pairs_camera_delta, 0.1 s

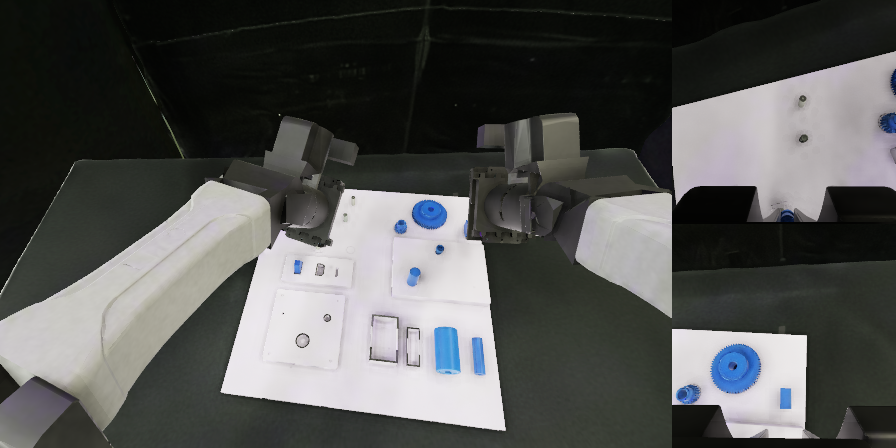R 228 12 545, 7 -9 99, 100 4 -7, 29. L -28 22 578, 25 3 97, 92 29 -25, 10. Camera 533, -4 -56 -82

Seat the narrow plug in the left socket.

R: position x=+3 y=-5 z=+9 rotation rx=+0.5 ry=+1.3 rz=+0.9 grip=+1 | L: position x=-4 y=-9 z=-8 rotation rx=+1.6 ry=+0.1 rz=-0.8 grip=-10
